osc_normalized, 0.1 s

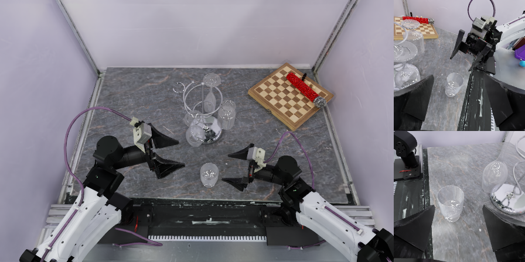R 141 -77 155, 28 96 -4, 96 -27 4, 88. L 142 91 279, 26 -97 1, -94 -25 25, 90. Camera -167 9 952, 50 3 -87, 1 -100 -3

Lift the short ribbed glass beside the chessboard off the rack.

[0.140, -0.050, 0.073, 0.026, -0.014, -0.118, -0.99, 0.009, -0.017, 0.010, 0.051, -0.235, -0.030, -1.00]
